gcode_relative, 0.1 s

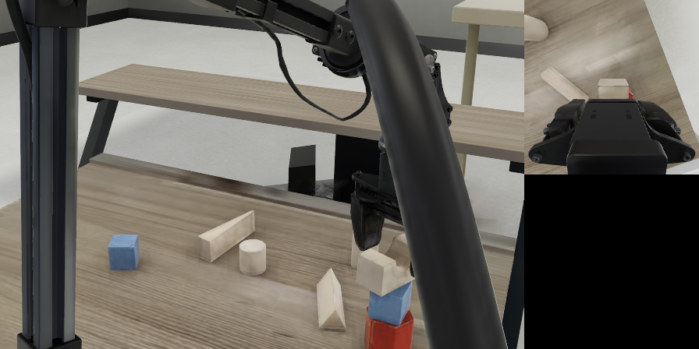R 308 -102 99, 3 -2 -100, -39 -92 1, 51. Camera -190 -231 378, 82 43 -39, 46 -89 0

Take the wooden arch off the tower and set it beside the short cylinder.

G91 G1 X0.6 Y-0.1 Z-4.1 A0.0 B0.0 C0.0 S41.4
